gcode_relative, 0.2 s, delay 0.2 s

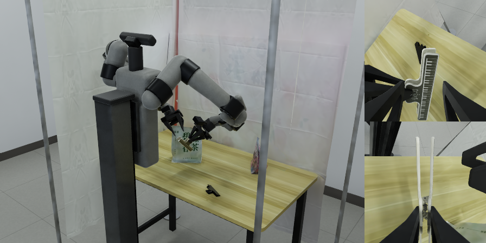R 257 -70 191, -62 51 -60, 27 85 45, 12. L 223 -24 232, -32 -75 -58, -62 63 -46, 43. Camera -1075 -1114 901, 73 60 -34, 63 -77 0

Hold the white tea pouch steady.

T1 G91 G1 X15.1 Y-1.4 Z5.2 A-1.8 B0.7 C-3.1 S0.0
T2 G91 G1 X16.0 Y20.0 Z10.6 A4.2 B3.8 C12.9 S43.7
